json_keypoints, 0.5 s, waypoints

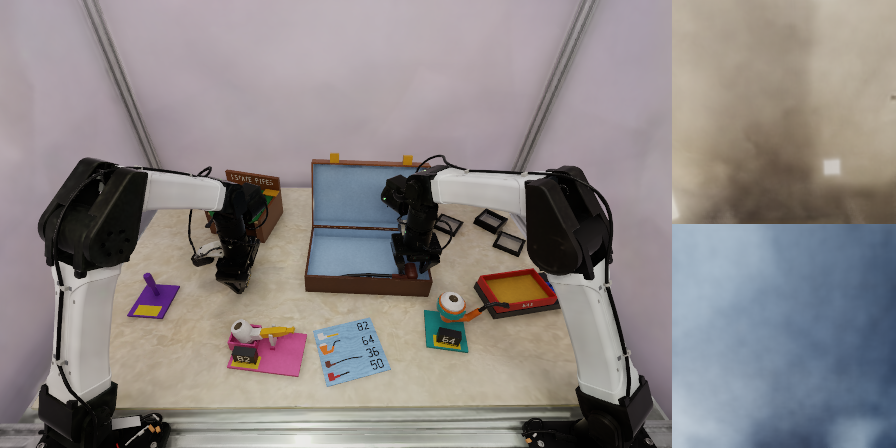R 356 -161 47, 0 -2 -100, 3 -100 2, 46. L 356 241 21, -1 0 -100, 100 -7 -1, 75. Camera -172 28 638, 76 -1 -65, -1 -100 1
{"right": {"points": [355.6, -158.2, 166.6, 354.4, -127.9, 45.9, 356.7, -193.6, 47.3]}, "left": {"points": [356.5, 241.5, 141.0, 403.3, 237.7, 20.7, 308.1, 244.6, 21.3]}}

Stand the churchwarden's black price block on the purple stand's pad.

{"right": {"points": [358.8, -157.6, 162.8, 357.1, -127.8, 42.0, 359.4, -193.4, 43.7]}, "left": {"points": [359.6, 240.2, 141.1, 408.2, 235.9, 21.3, 312.0, 242.8, 20.9]}}
